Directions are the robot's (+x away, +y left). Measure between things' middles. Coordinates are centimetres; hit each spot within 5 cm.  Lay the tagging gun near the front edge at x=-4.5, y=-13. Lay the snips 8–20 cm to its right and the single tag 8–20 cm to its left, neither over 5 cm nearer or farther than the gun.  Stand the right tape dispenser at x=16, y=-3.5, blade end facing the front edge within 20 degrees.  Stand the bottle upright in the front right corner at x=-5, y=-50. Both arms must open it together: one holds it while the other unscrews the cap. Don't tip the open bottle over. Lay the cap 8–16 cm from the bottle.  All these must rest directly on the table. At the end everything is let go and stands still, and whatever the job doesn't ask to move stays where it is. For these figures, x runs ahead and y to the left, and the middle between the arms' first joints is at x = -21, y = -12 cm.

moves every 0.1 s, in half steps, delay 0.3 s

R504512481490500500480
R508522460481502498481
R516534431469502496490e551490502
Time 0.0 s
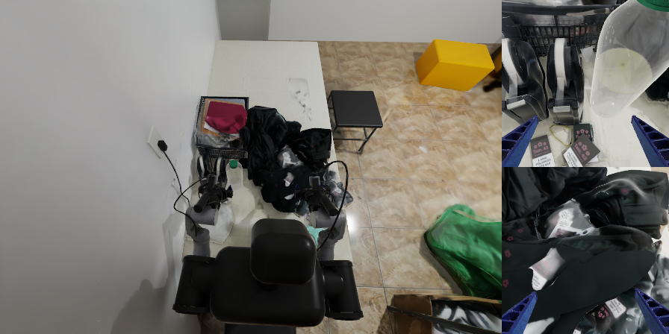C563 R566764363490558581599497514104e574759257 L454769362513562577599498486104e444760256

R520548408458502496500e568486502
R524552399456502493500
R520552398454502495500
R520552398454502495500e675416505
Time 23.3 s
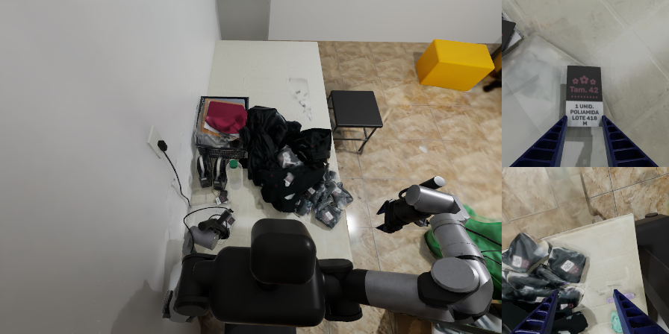C563 R629738308500600500473500404060e615644250 L464805311529589535573503431040e430751227

L535496454501526494490e506488472
L526496466501518496490e506492480
L516496480499510496490e504494489
L506500491e501498496
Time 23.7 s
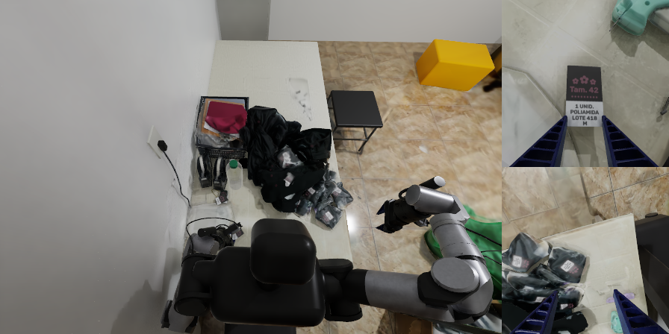C563 R629738308500600500473500404060e615644250 L473804300541587527553501415040e431749220

hold
hold
hold
hold
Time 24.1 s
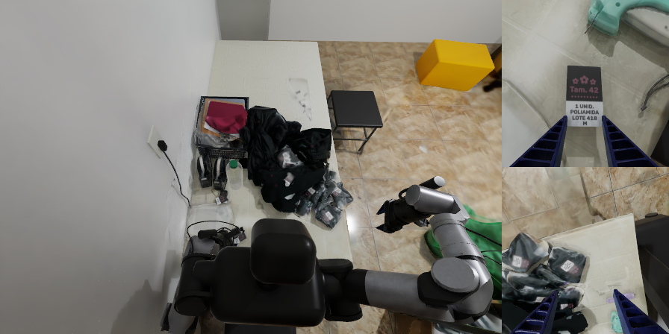C563 R629738308500600500473500404060e615644250 L475804297543587525549500413040e431748218

L500506500
L500512500
L500522498
L500532498e480492500
L500530498e474490503
L499526496
L500516500
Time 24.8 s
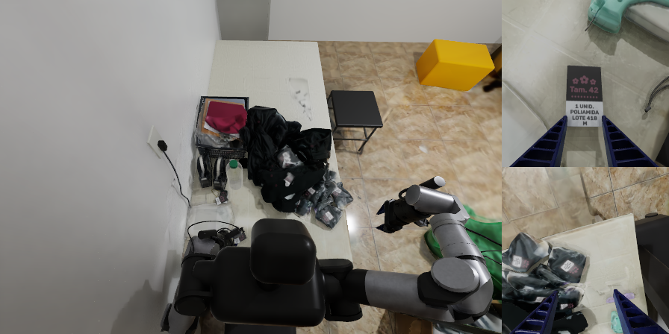C563 R629738308500600500473500404060e615644250 L476808297544586525550500413040e431748218

L500512500
L500506500
Le490496502
Le490496502
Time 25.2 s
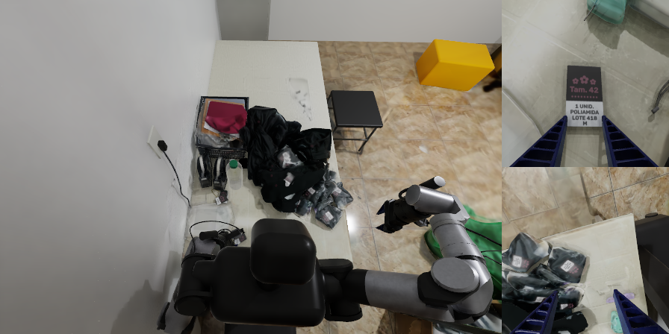C563 R629738308500600500473500404060e615644250 L475812297543587524549500413040e428747218

hold
hold
hold
L500500500500500500514
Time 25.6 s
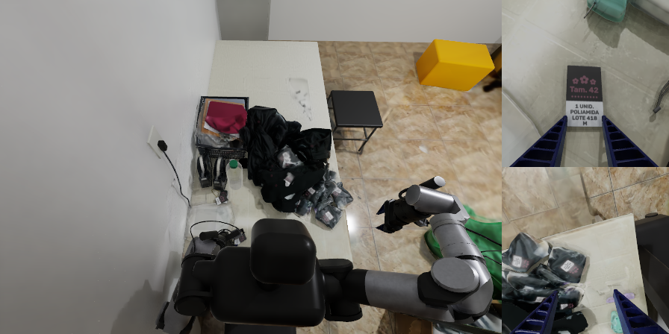C563 R629738308500600500473500404060e615644250 L475812297543587524549500413040e428747219

L500500500500500500514
L500500500500500500510
hold
hold
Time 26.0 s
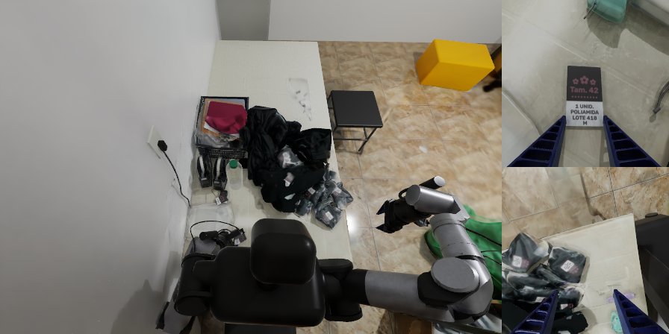C563 R629738308500600500473500404060e615644250 L475812297543587524549500413051e428747219

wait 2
L503486505
L504474509
L500458539505488497500
L495448564509476494500
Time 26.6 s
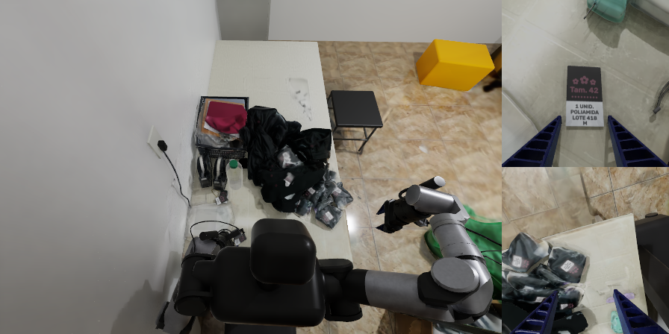C563 R629738308500600500473500404060e615644250 L476811297543587524549499413052e428747220

L490446588514464491540
L486448599516456489540
L484448601516454487537e521522530
L484446601516454487518e512520538
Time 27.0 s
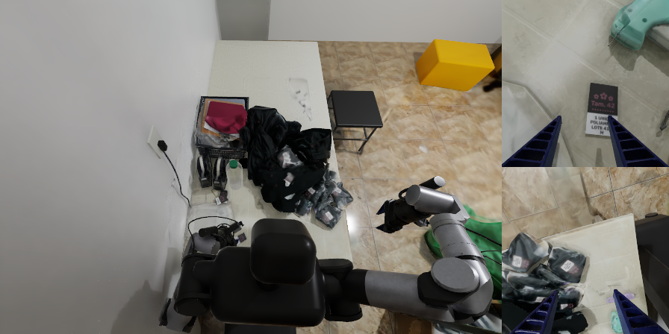C563 R629738308500600500473500404060e615644250 L475802309542583536563502422067e430750223

L485450595520460488507
L488450592524464487500
L488456580527470484500e511504502
L491458573533474483500e496496491
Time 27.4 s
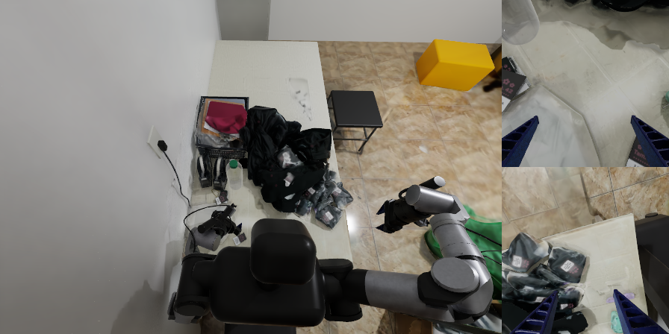C563 R629738308500600500473500404060e615644250 L472791330534573559585502448103e435754228

L490468559538482486500
L495470554542486485500
L490474549542486485500
L492474549542488485500e491496496
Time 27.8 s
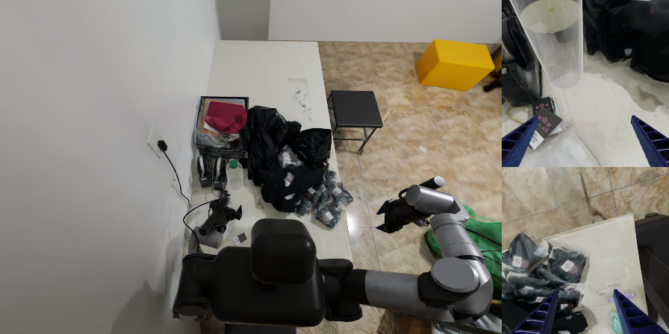C563 R629738308500600500473500404060e615644250 L470780348528547584594502467103e439755227

L492480542538490486500e486500509
L498482539534492489500
L497488527523494493500
L499494516511498496500
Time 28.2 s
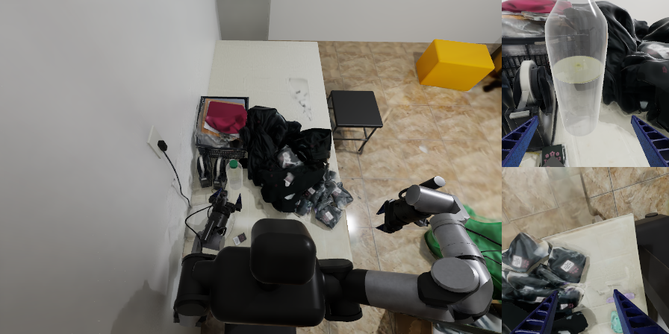C563 R629738308500600500473500404060e615644250 L468774357525519595597501475103e440754225

L498498509
hold
hold
hold
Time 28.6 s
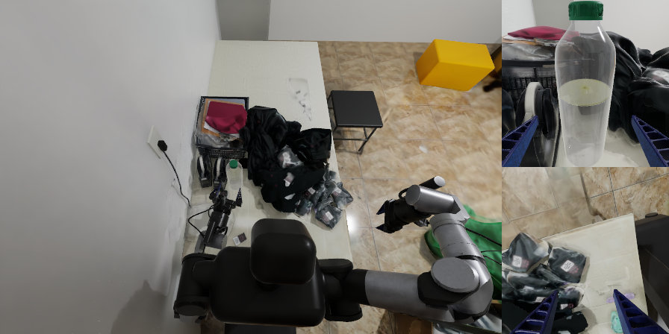C563 R629738308500600500473500404060e615644250 L468772362523507597597500477103e440755228

hold
L505500513
L507500525
L514498546
L517500562
L517498564
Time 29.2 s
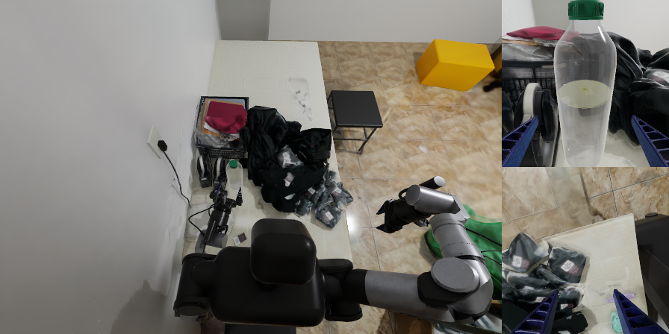C563 R629738308500600500473500404060e615644250 L469772364523507597597499477103e441757232

L513500561
L511500553
L510500547
L506502531
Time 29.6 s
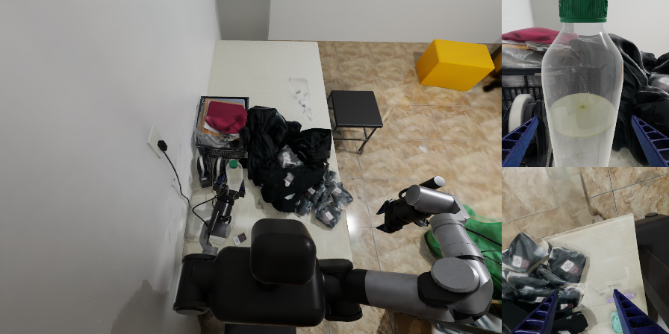C563 R629738308500600500473500404060e615644250 L472772377523507597597499477103e444760242

L504502520
L502502508
hold
L500500500500498500460
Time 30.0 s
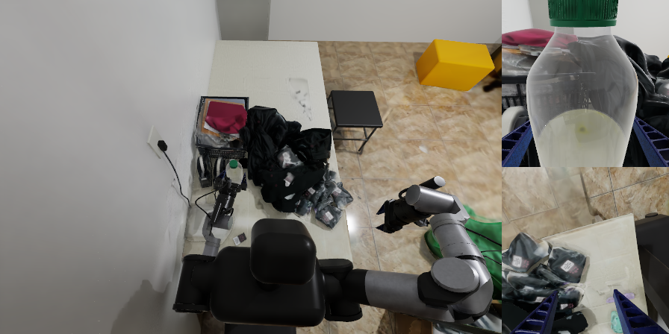C563 R629738308500600500473500404060e615644250 L473772384523507597597500477103e446761249

L500500500500498500460
L500502500500500500460e492500502
L500502500500500500460e490500502
L502502500500500502460
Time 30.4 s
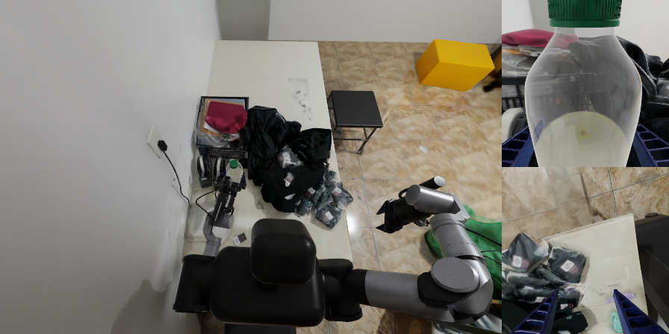C563 R629738308500600500473500404060e615644250 L473771384522507597598500478087e447761250

L500502500500500502460
L500496498
L501490496
L505472493
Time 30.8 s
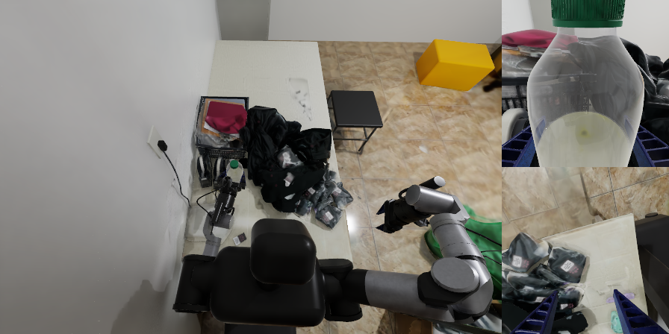C563 R629738308500600500473500404060e615644250 L474771384522507597598500478086e446761250

L508456490
L510436490
L511422492507500496490
L505444497507498496490
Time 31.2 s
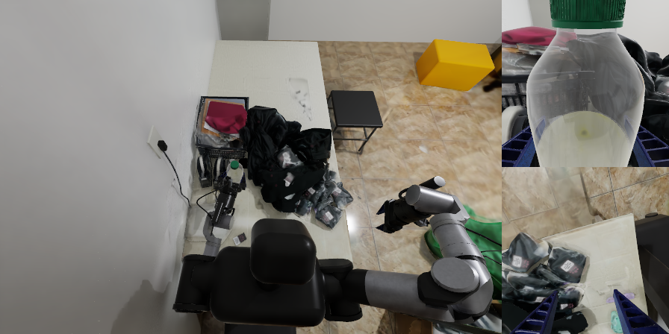C563 R629738308500600500473500404060e615644250 L475771382522511597597500477086e447761249

L500468502506498499490
L498482502e486500503
L498478502506500499490e484500503
L503474504508500498490
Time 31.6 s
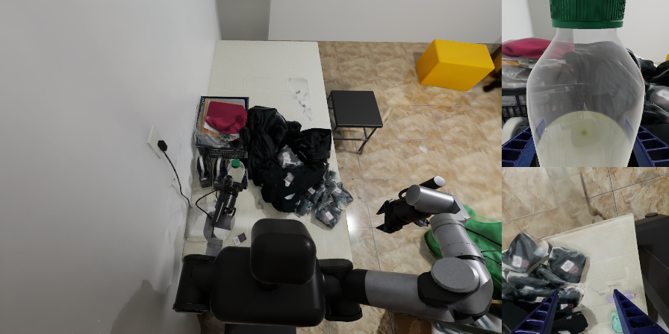C563 R629738308500600500473500404060e615644250 L476764380522510597597500478086e449761247

L503472504508500498490
L498482502
L498490502
L500494502
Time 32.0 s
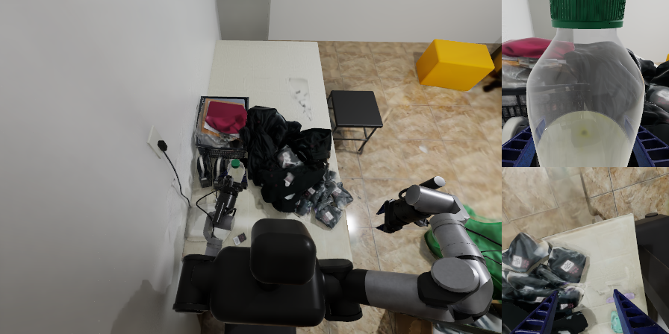C563 R629738308500600500473500404060e615644250 L476762381522508597597500478086e448761247

hold
hold
hold
hold
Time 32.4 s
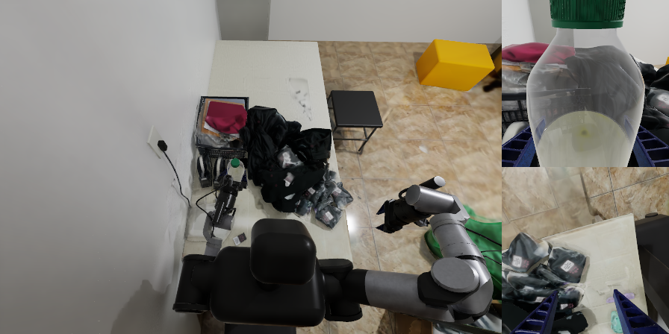C563 R629738308500600500473500404060e615644250 L476761381522507597597500478086e448761247

L516488487500504500490
L533476473500510500490
L558460453500518500490
L573448438500522500490
L582444432500526500490e457492489
L582448432500526500490e453492500
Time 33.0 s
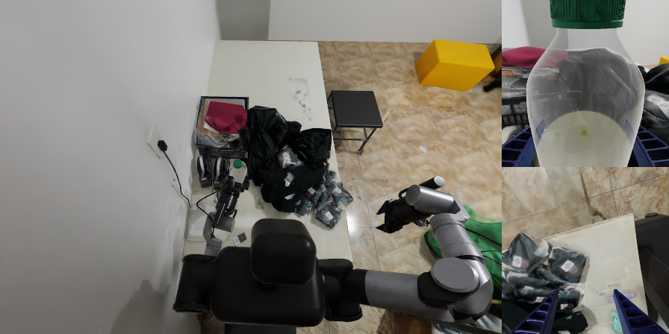C563 R629738308500600500473500404060e615644250 L482756376529507595596500471086e445760246

L586462433500526502490
L593466434500528500490
L593484434500528500490
L595490435500528500490
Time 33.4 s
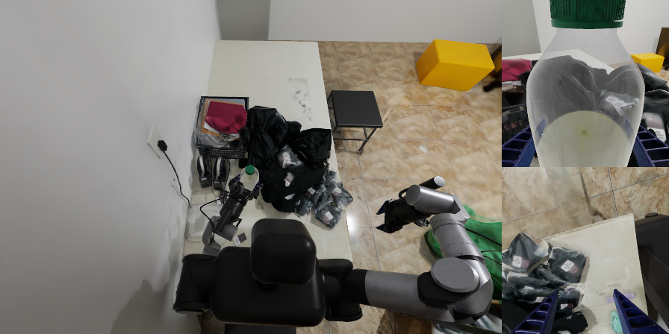C563 R629738308500600500473500404060e615644250 L500746362546507588588500453086e439759244

L599502435498528498490
L601506434500530500490e492500522
L601510434500530500490e492500530
L599514437500530500490
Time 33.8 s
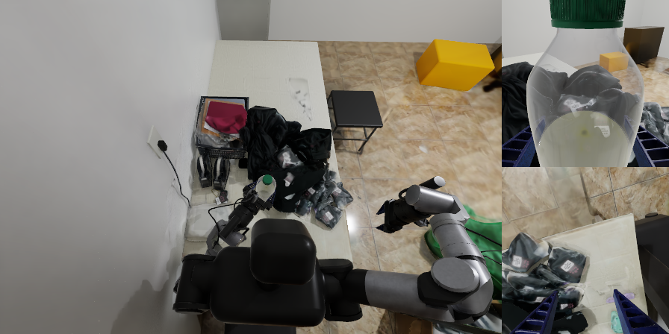C563 R629738308500600500473500404060e615644250 L520743348564507577577500436086e437759246

L599514437500530500490
L597520437498530500490
L595520437498530500490
L593522436500530500490
